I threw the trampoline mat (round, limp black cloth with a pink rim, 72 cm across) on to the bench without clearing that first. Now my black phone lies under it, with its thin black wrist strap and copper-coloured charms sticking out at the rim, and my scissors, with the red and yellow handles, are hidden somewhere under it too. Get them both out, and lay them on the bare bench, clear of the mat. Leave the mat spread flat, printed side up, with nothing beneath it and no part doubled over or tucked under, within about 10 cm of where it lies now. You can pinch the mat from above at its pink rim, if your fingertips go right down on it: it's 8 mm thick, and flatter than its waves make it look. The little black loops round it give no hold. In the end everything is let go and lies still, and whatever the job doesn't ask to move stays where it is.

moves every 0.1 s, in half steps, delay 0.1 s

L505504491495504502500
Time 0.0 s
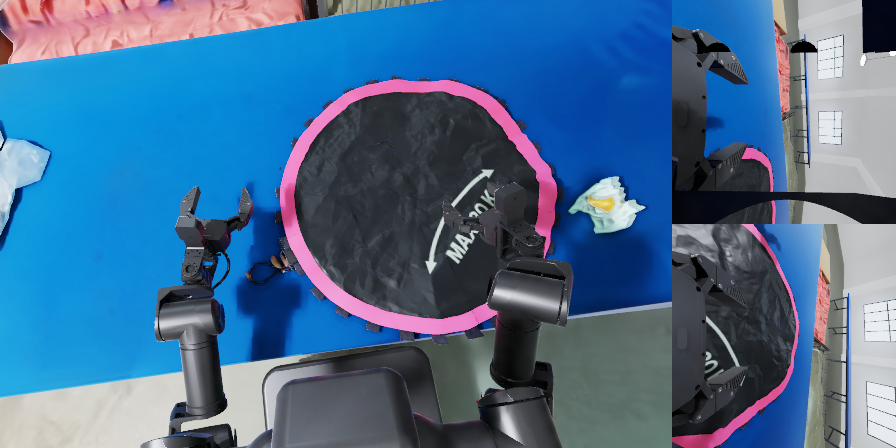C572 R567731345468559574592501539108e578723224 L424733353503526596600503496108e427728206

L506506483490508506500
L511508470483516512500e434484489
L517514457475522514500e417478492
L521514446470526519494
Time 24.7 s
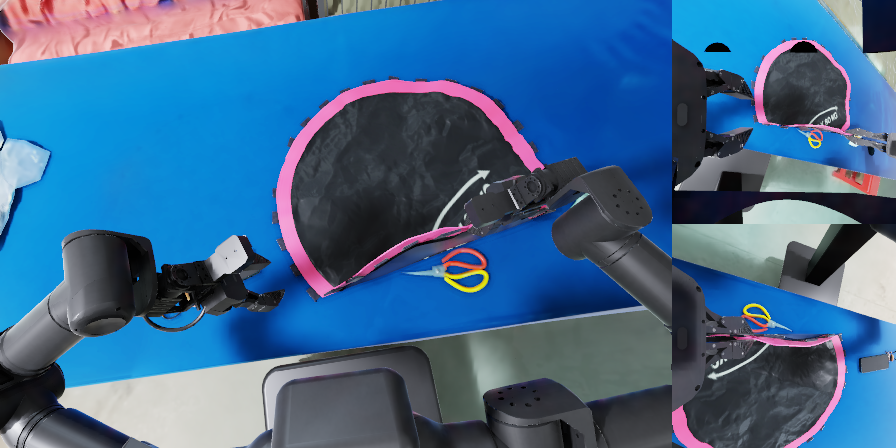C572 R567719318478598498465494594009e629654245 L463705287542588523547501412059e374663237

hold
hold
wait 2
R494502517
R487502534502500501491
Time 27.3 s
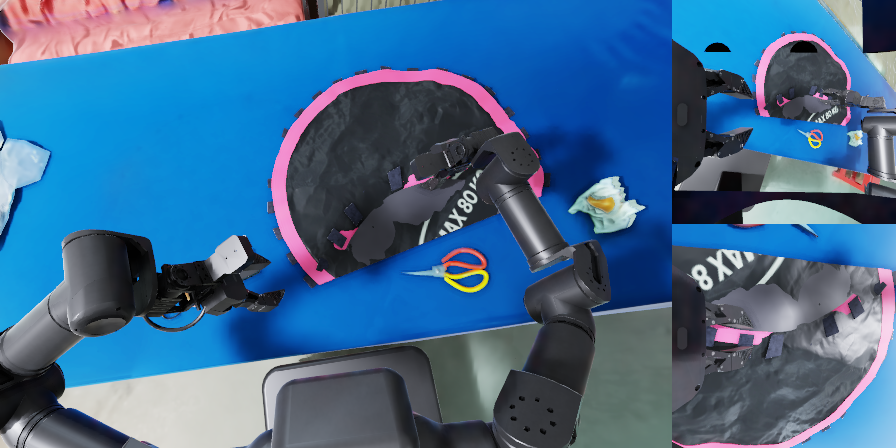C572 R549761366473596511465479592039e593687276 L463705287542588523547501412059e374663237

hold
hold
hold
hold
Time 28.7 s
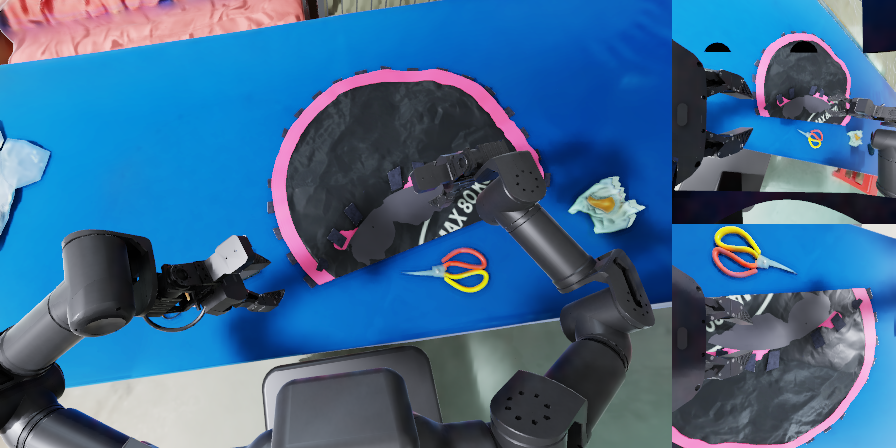C572 R552746345484598511476486596054e608684264 L463705287542588523547501412059e374663237

R508518369489518481500
R508518369491518482500
R507518371490516484500
R507518371488516483500
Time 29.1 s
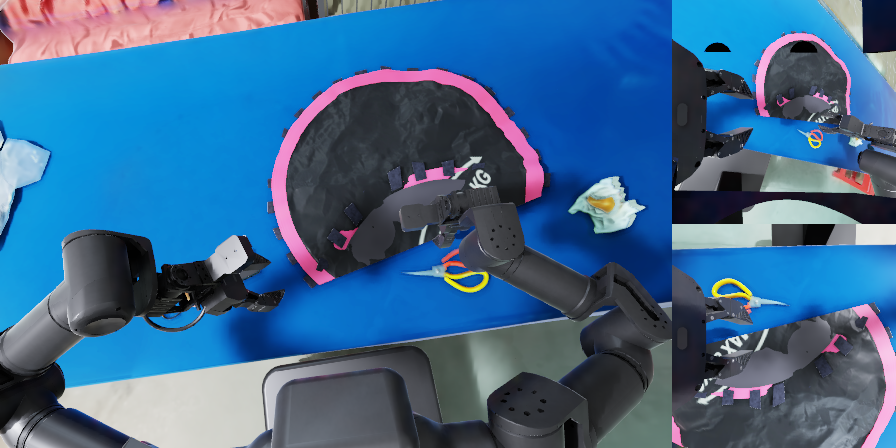C572 R554749319499600505489494599054e614684258 L463705287542588523547501412059e374663237

R504538399492514485500e500496504
R500556424494508490500e494502508
R504550462496504494500
R499542484
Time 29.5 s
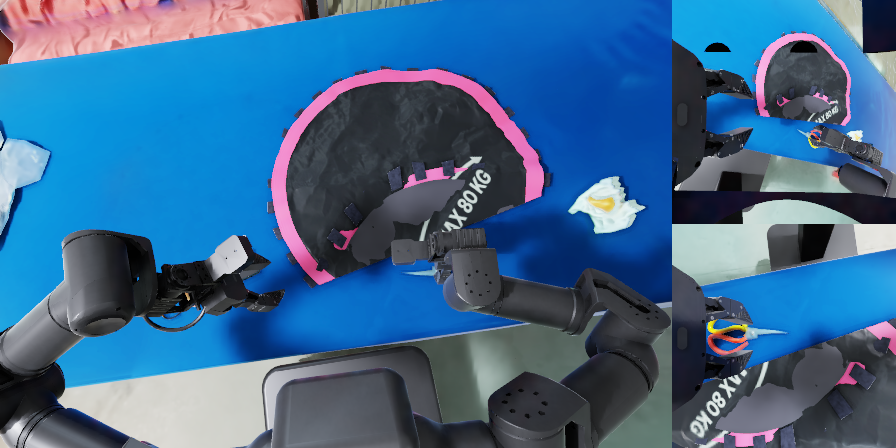C572 R555758303507600501497499600054e614684257 L463705287542588523547501412059e374663237

R500524496
R500510496
hold
hold
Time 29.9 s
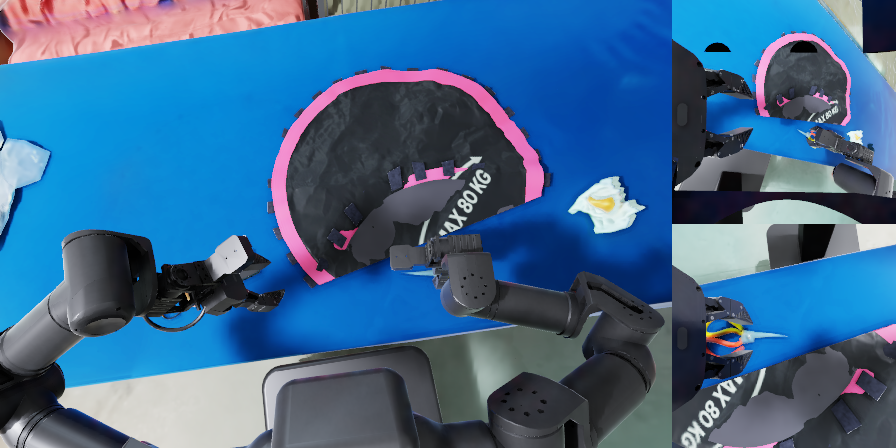C572 R555761303507600500497500600054e613686256 L463705287542588523547501412059e374663237

R499512502
R500524500
R500526496
R499524497
R500522500
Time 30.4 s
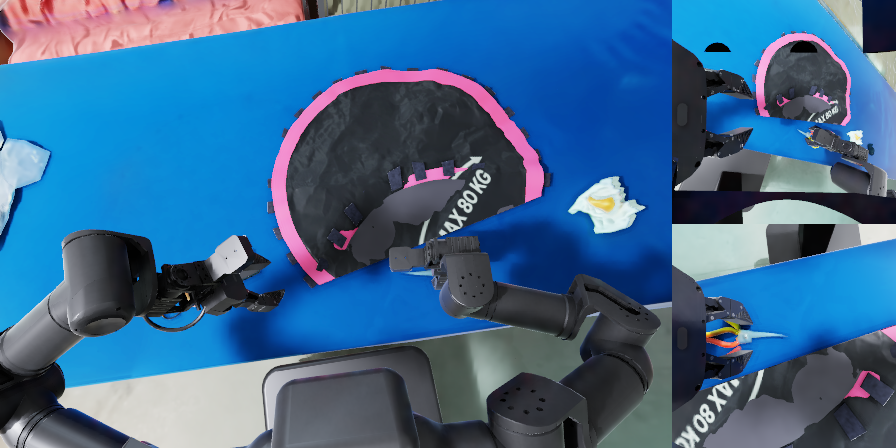C572 R555765303507600501497499600054e613687256 L463705287542588523547501412059e374663237

R501520498
R501512498
R498504499
R499500502498498499460
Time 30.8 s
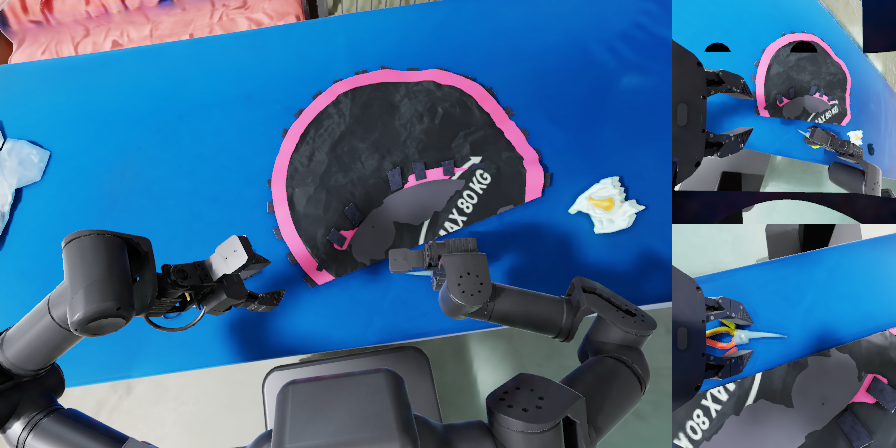C572 R555768303507600501497500600054e613689255 L463705287542588523547501412059e374663237

R499500502500498500460
R501502503500500500461
R500500500500500500478
R500500500500500500477
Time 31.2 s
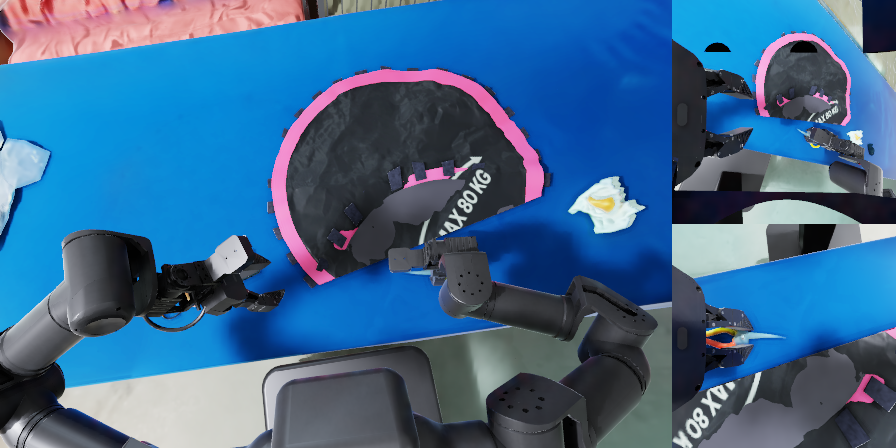C572 R555767303507600500496500600030e613688255 L463705287542588523547501412059e374663237

R500502500500500500477
hold
hold
R503488499
R504476500
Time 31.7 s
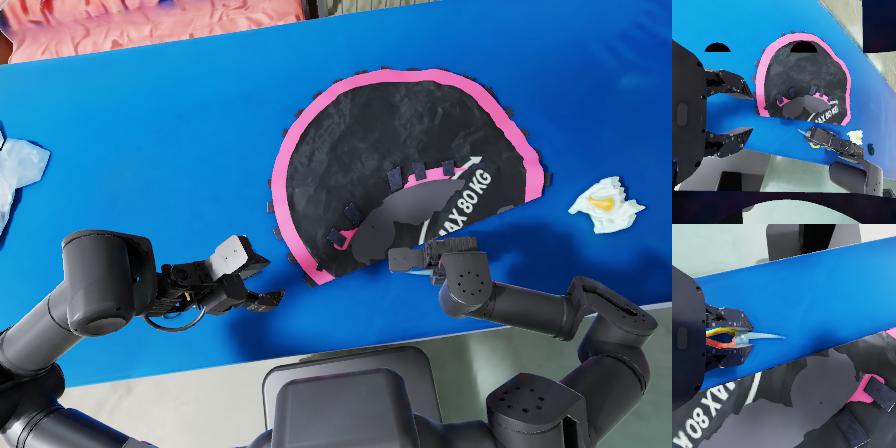C572 R555767302507600500496501600030e614687255 L463705287542588523547501412059e374663237

R528462503
R550456503
R586472503503498499490
R607488500501494498490
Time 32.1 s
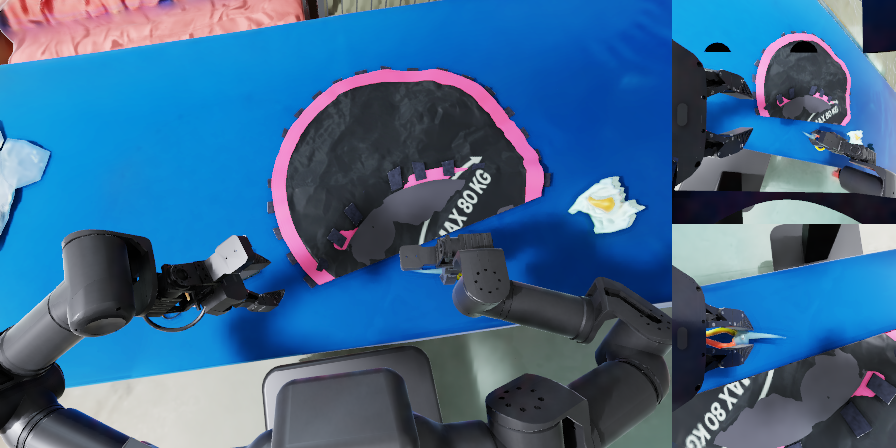C572 R564760302506600500495500600030e620677250 L463705287542588523547501412059e374663237

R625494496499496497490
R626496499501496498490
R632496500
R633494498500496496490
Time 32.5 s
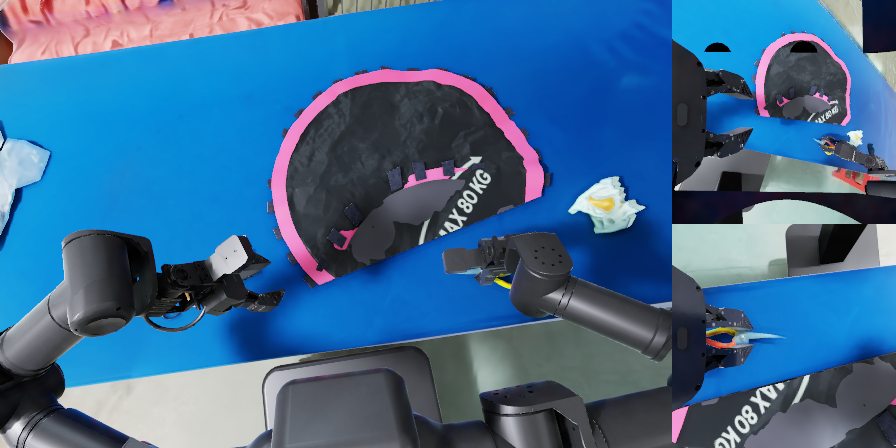C572 R587760302505600501491500600030e629654242 L463705287542588523547501412059e374663237

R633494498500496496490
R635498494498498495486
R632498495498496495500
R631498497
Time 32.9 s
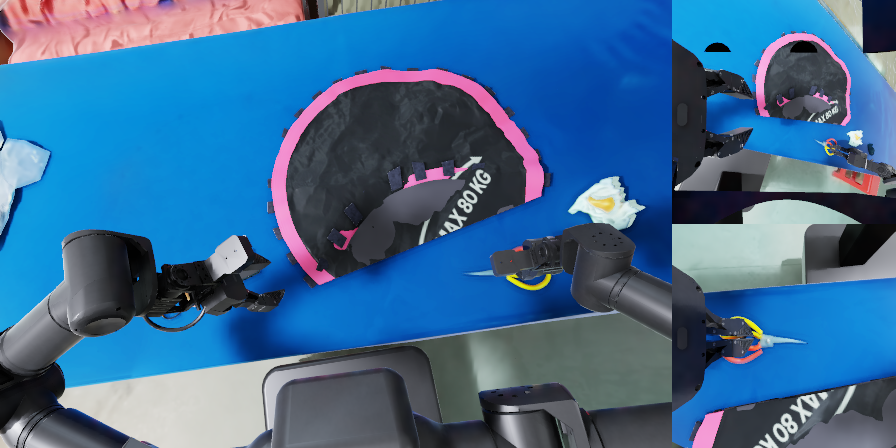C572 R612759301506600501486500599003e629636238 L463705287542588523547501412059e374663237

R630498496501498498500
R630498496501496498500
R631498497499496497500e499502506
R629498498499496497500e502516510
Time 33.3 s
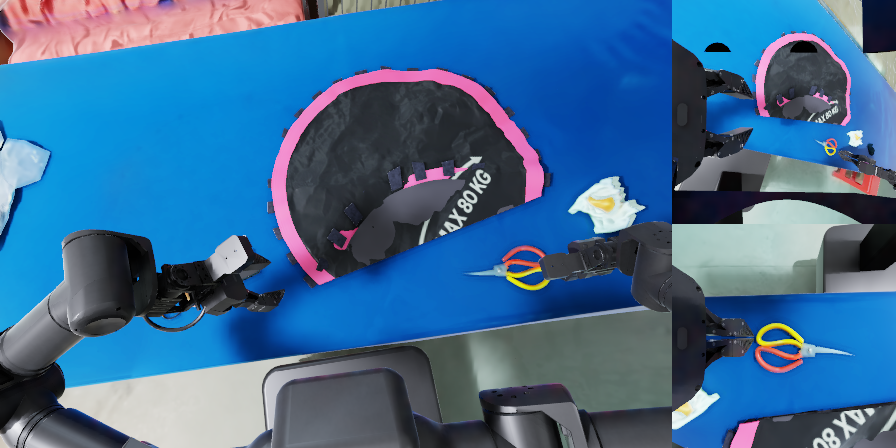C572 R637759301505600501482499598003e629634237 L463705287542588523547501412059e374663237

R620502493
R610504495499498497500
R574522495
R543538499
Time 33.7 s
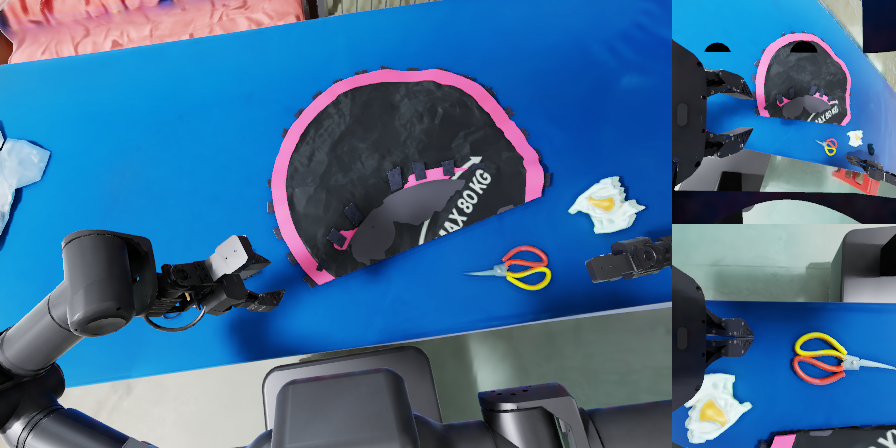C572 R659760300507600501480500598003e630641239 L463705287542588523547501412059e374663237

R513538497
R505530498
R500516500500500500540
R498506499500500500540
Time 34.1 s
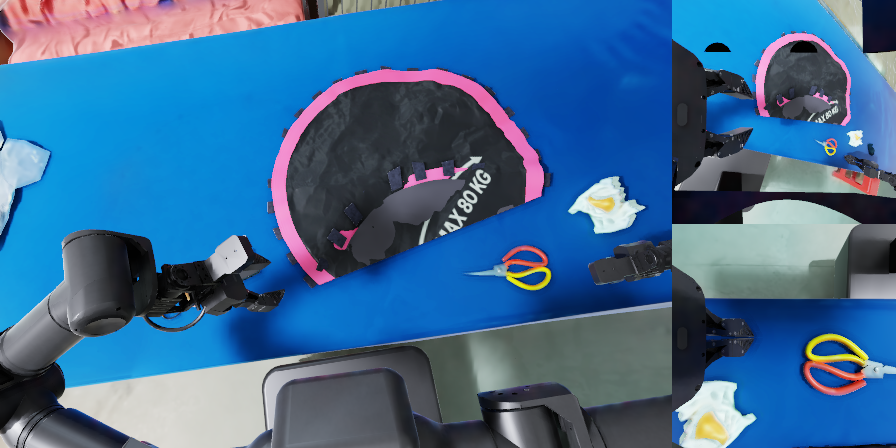C572 R660766300507600501480500598012e630647240 L463705287542588523547501412059e374663237

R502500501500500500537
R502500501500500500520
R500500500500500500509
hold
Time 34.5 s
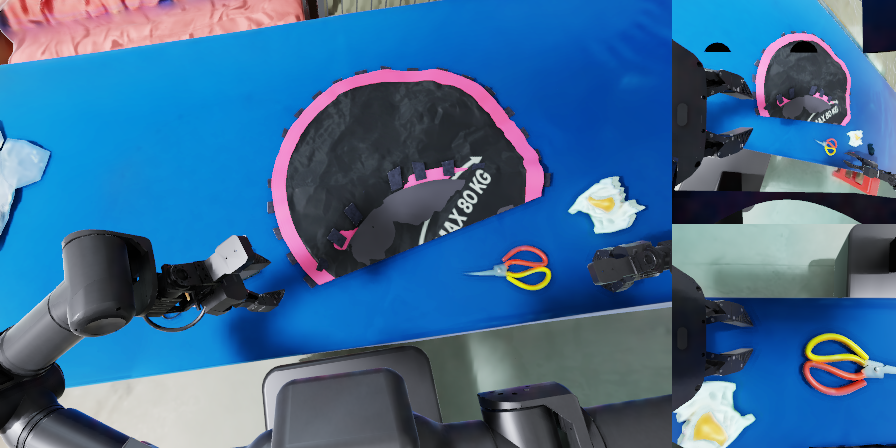C572 R660766300507600501480500598049e630647240 L463705287542588523547501412059e374663237

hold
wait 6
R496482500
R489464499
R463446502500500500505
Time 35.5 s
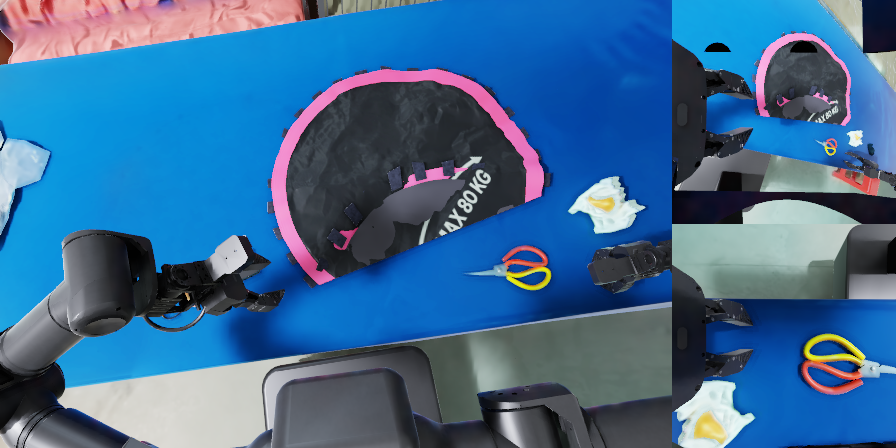C572 R659763300507600501480500598049e630643239 L463705287542588523547501412059e374663237

R438440502500502500505
R400462503501504503500
R373488503501506503500
R356502501498504504500
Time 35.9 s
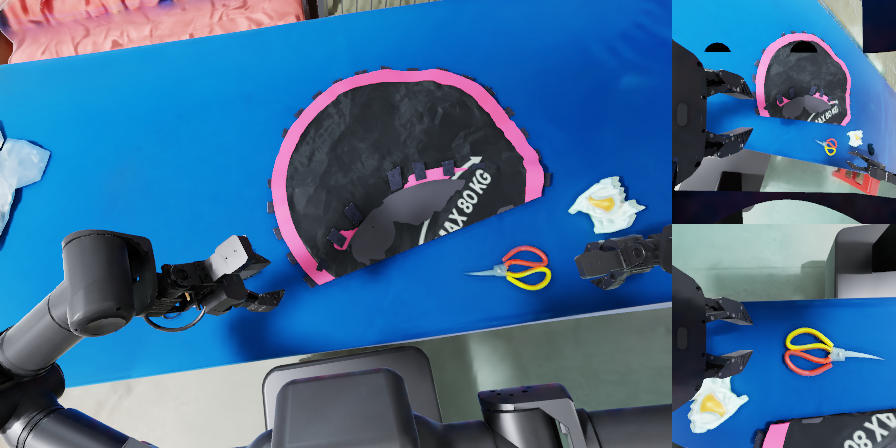C572 R641756300507600501485500599054e629631238 L463705287542588523547501412059e374663237

R356500506500504504500
R355500508500506504500
R355500508500506504500
R367508507502504505500
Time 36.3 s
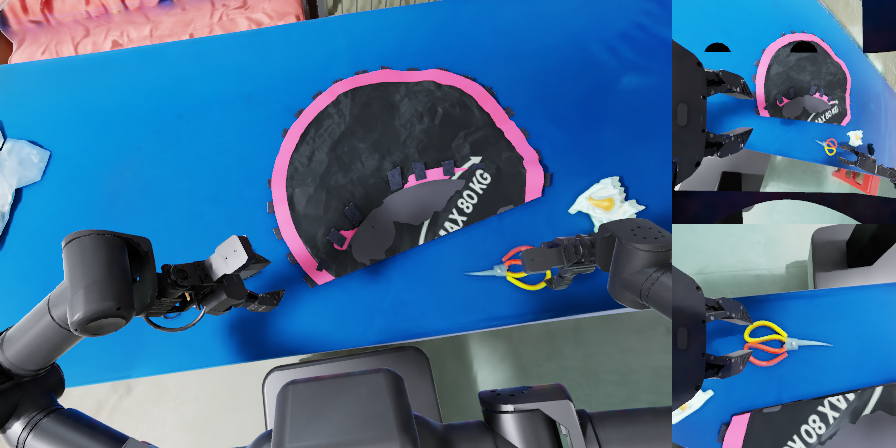C572 R614756302506600500491500600054e628632239 L463705287542588523547501412059e374663237

R379518504502502505500
R414526502
R439528501
R473516500
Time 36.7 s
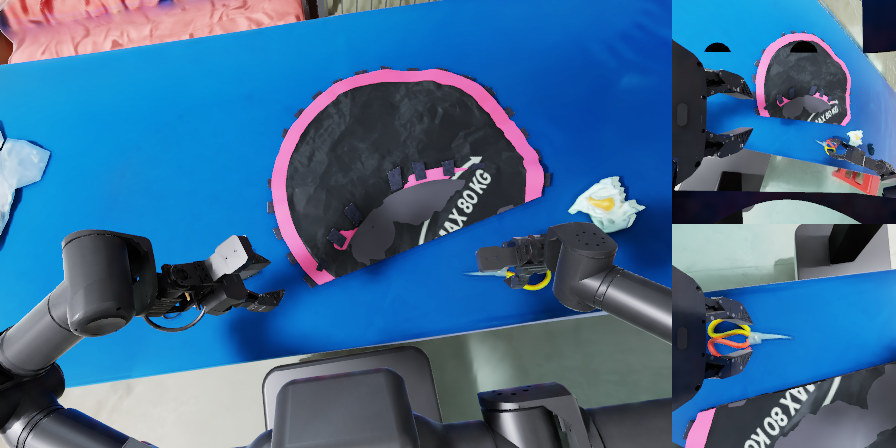C572 R597760303505600501492499600054e630641241 L463705287542588523547501412059e374663237

R486506497
hold
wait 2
R496516500497502501500
R495532502
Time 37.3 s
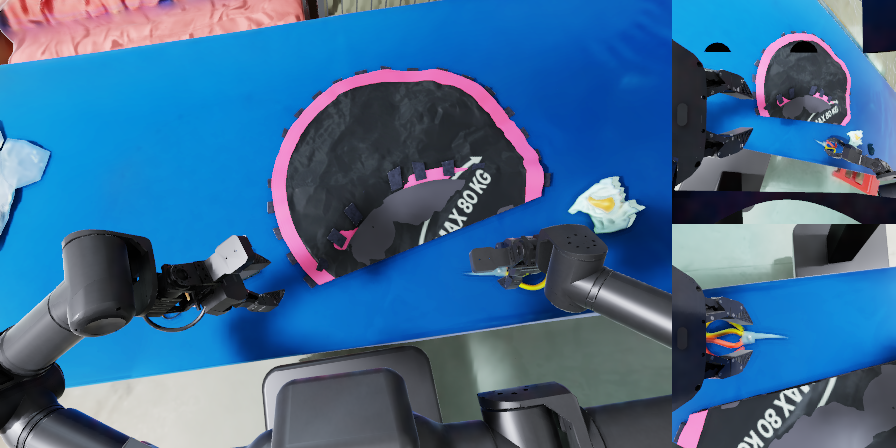C572 R595762302504600500492500600054e630646241 L463705287542588523547501412059e374663237

R497536501
R500530500
R503518499
R501508498
